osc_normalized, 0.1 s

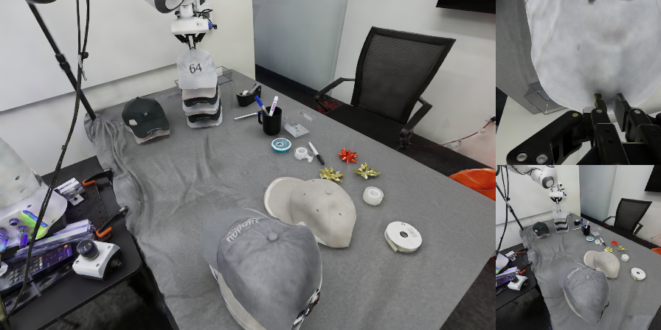R 712 365 300, 17 43 -89, -89 44 5, 16. Camera 265 -715 617, 40 63 -67, 81 -58 -6

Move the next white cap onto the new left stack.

[-0.005, -0.010, -0.026, 0.000, 0.000, 0.000, 0.99]
